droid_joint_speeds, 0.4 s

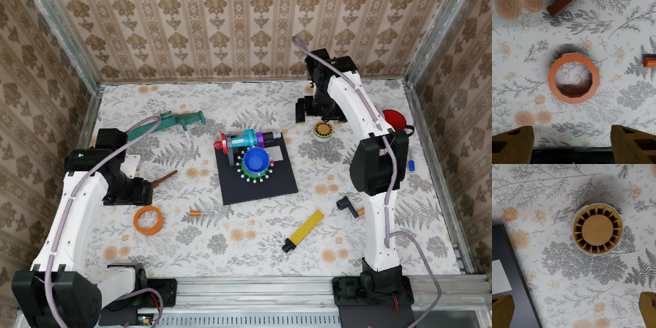R joints 13 129 127 -79 5 16, 459 -198 139, 17 -5 -99, -4 -100 4, 86. L joints -4 67 62 -76 -1 0, 201 303 165, 14 1 -99, -1 -100 -1, 51. Camera -161 0 965, 50 2 -87, 0 -100 -2

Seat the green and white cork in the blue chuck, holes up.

[-0.13, 0.16, 0.08, 0.04, -0.03, -0.14, 0.08, 0.00, 0.00, 0.00, 0.00, 0.00, 0.00, 0.46]
